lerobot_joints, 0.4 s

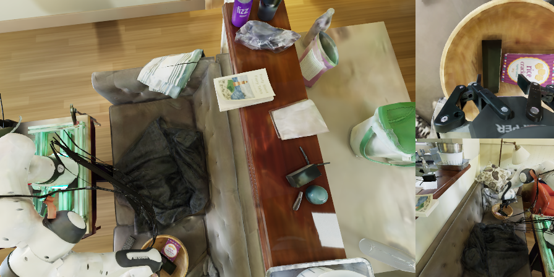R joints -51 70 -5 -84 11 153 -18, 361 -542 132, -1 1 -100, 70 72 0, 73. Camera 681 -138 1354, 3 21 -98, 99 -13 0
{"j1.pos": -50.9, "j2.pos": 69.8, "j3.pos": -5.4, "j4.pos": -84.2, "j5.pos": 11.0, "j6.pos": 153.0, "j7.pos": -17.5, "grip.pos": 83}

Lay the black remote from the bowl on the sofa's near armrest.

{"j1.pos": -52.2, "j2.pos": 83.8, "j3.pos": -5.2, "j4.pos": -69.0, "j5.pos": 10.7, "j6.pos": 152.2, "j7.pos": -17.3, "grip.pos": 83}
